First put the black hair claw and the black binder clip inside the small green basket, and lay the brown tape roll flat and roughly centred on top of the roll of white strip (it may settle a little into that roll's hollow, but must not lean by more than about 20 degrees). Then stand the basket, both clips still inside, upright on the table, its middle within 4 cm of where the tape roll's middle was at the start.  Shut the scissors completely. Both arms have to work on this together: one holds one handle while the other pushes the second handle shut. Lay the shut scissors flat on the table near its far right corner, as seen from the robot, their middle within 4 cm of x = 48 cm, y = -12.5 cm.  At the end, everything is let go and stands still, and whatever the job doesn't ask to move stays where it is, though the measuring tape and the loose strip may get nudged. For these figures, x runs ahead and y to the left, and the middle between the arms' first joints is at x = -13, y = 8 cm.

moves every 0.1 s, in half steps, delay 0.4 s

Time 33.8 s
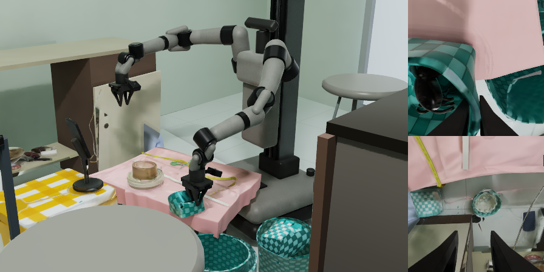C520 R410643734500600499428499431032e476579797 L491699614499600500571500429009e549615654

L504504502
L503504501
L503504501
L503502501
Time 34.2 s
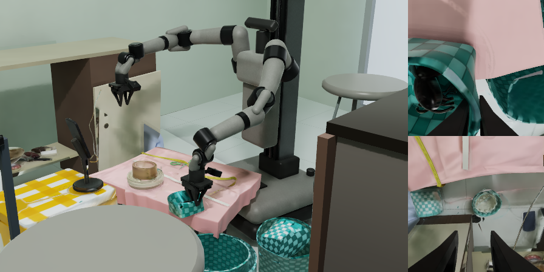C520 R410643734500600499428499431032e476579797 L491699614499600500571500429009e549615654

hold
hold
L503502501
hold
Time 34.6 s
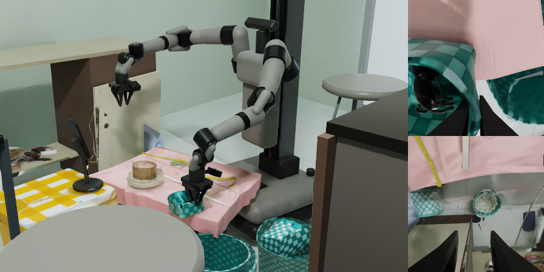C520 R410643734500600499428499431032e476579797 L491699614499600500571500429009e549615654

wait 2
L503482501
L503464501
L492444514498508501500
L480430529496516505500
L464442552497522507500
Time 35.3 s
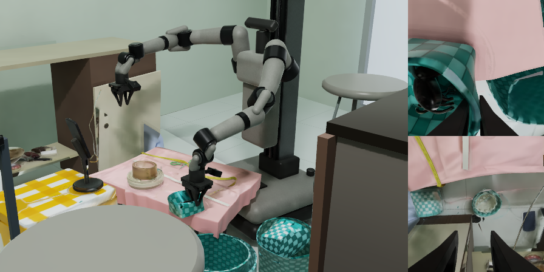C520 R410643734500600499428499431032e476579797 L493699615501600501571500429010e551613653

L462464565497526507500e514466496
L468486566499524505500
L467490565501520506500
L466486549501510509500
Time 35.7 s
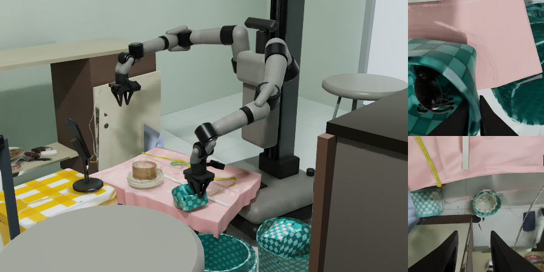C520 R410643734500600499428499431032e476579797 L492692623503600500563498422009e554609651

L472488543500508507500
L480498521
L483504503
L485510498
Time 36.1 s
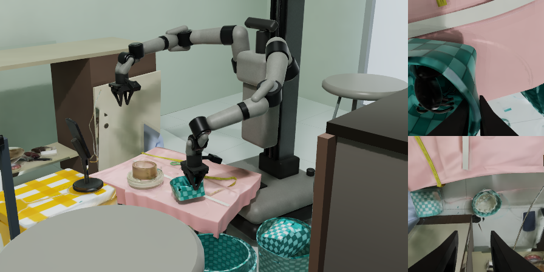C520 R410643734500600499428499431032e476579797 L488694636503600500551499414009e556607651

L484512500
L481506500501498506500
L481502500501498506500
L484504500
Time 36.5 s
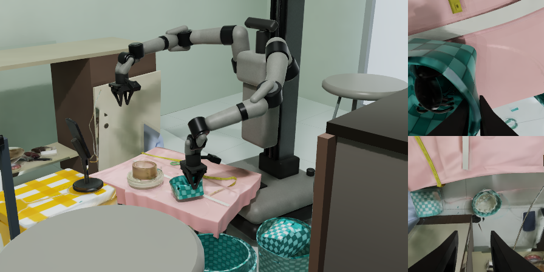C520 R410643734500600499428499431032e476579797 L489697639503600499549498413009e556608651

L487504501
L488502500499500503521
L489500502499500503521
L489494502500498504515
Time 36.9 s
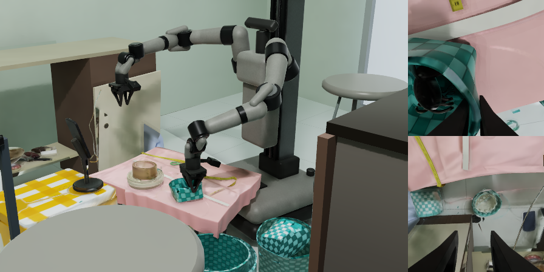C520 R410643734500600499428499431032e476579797 L487699638502600500550499413010e555611652

L485486498
L485484498
L487486498
L489490502
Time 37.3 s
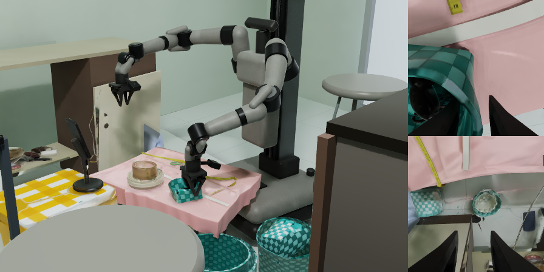C520 R410643734500600499428499431032e476579797 L488701639503600500550498413029e555612652

L494494501
L496496500
hold
hold
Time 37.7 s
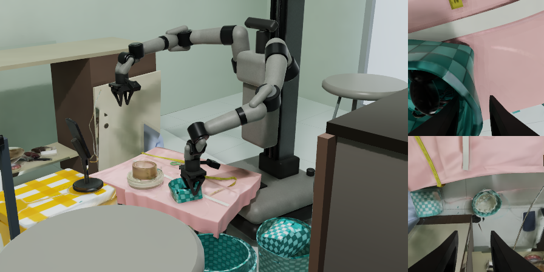C520 R410643734500600499428499431032e476579797 L487700639501600499550499413029e555611652

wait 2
R517520497499498498500 L500474500
R536538494499496498500 L500450500
R567566487496486493500 L501416502497486499500
R578580490495480489500 L505400509496470498500
R585592493495474484500 L507412515496450498500
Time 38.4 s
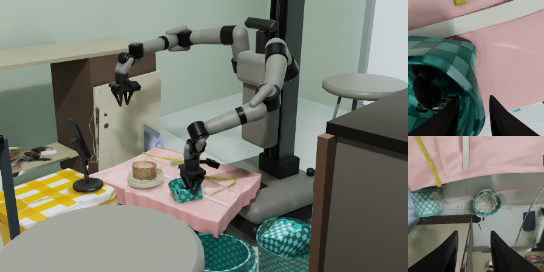C520 R412644733499600499429499429032e476580798 L486697639500600501551501414029e557607651

R587592489491470482500 L506432517496436498500
R588588486490466480496 L515460524498440497500
R587590489491466482500 L517478525498450497500
R589592488491466482500 L513488520498464497500
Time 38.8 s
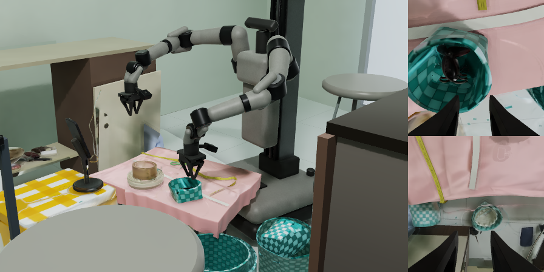C520 R427659729507600496441501419032e476583801 L485679643499600500572501431029e562597650

R589592488491466482500 L510494520498476497500
R584592488492468484500 L508500514499488498500
R588592484493470485500 L509506506
R579584487495478489500 L507506500
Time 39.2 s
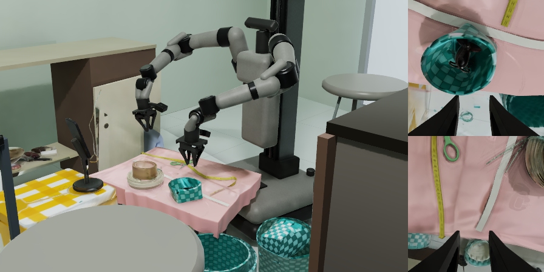C520 R443676727521598492461501408029e475590802 L486674648499600500591501458029e569589649

R566574490496484493500 L507506500
R544552492498492497500 L505506501
R534538494498494497500 L505506501
R516520495 L504504502
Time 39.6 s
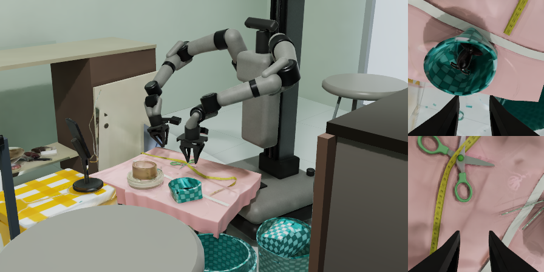C520 R458691725530595493477500403029e474597800 L487674649499600500592501461029e570588650

R505508497 L503504501
R501504502
hold
hold
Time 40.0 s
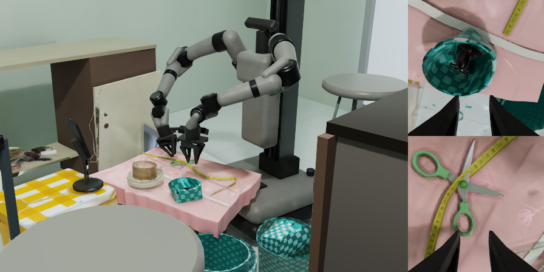C520 R464698724532594493481499402029e473602799 L487674649500600500592500461029e570588650

hold
R503502501
hold
hold
hold
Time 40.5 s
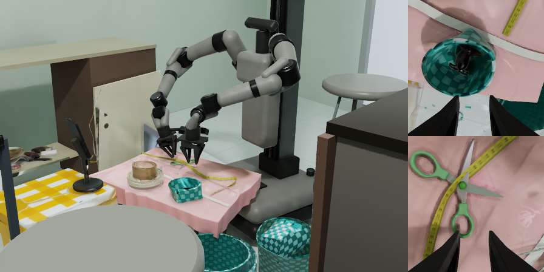C520 R464699724532594493481499402029e473603798 L487674649500600500592500461029e570588650

R503516501
R507530500500498500500
R508536502
R504532500
R499526498
R498522497
R500516496
R498512497
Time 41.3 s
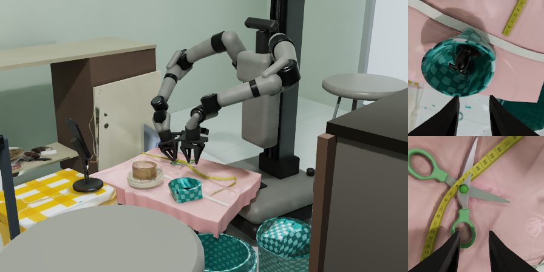C520 R465705724532594493482499402029e473606797 L487674649500600500592500461029e570588650

R496508498
R497508499
R498506501501502502494
R497504502501502502494
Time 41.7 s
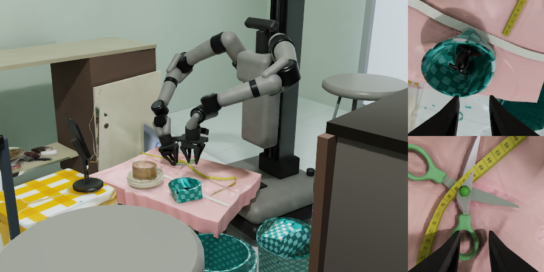C520 R465708724533594494483499402029e473609796 L487674649500600500592500461029e570588650

R498504501500500500488
R498504501500502500488
R497504502501502502490
R499502503500502500493
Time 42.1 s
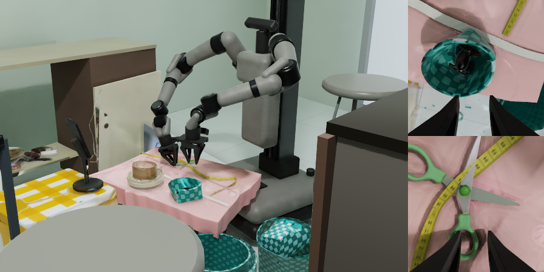C520 R465708724532594493483499402023e473609796 L487674649500600500592500461029e570588650

R497496499500500500494
R498496501500500500495
R498496501500500500495
R499496498500500500495
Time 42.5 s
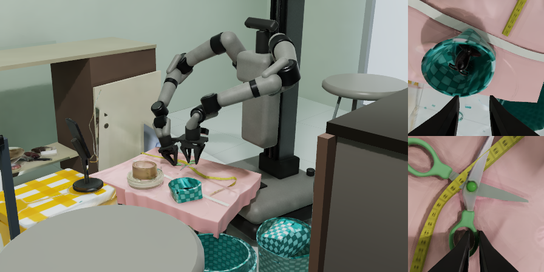C520 R465709724532594493482499402007e473609796 L487674649500600500592500461029e570588650

R499496498500500500504
R497496499
R497496499
R497496499
R497496499
hold
R500474500
R500450500
R489414490502516496500
R471396487505530497500
R456404482507548493500 L481500519507496503500
R447420471508560490500 L462500537511492507500
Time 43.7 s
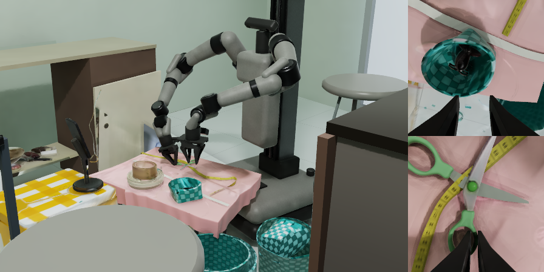C520 R466706724533594493483499402007e473607797 L487674649500600500592500461029e570588650

R442440467510566489500 L434500564530476519494
R445454468509564488500 L416498577544462530494
R441464465509564488500 L419500575550456533488
R443470457508564486500 L429504576550458533490
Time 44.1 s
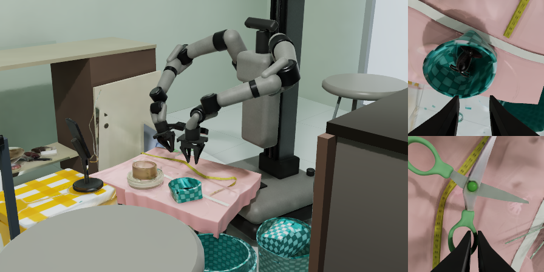C520 R458688720535593487447508415007e473599799 L483675654497600506594505466028e569591649

R444478454505556490500 L427504573550458533489
R445484456505548492500 L426502571550458533494
R459492464501530495500 L430504569543464528500
R471496468500516496500 L437508566535470523500
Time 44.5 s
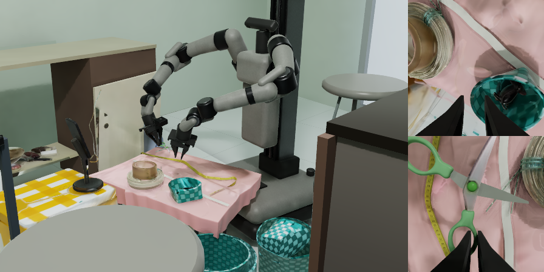C520 R447682716536591479419519445007e472598795 L470675666474592530596529495014e567598649

R487496480 L450506549523482514496
R498496489 L463502535511492507500
R501496495 L476496515505496504500
R501494495 L485494498
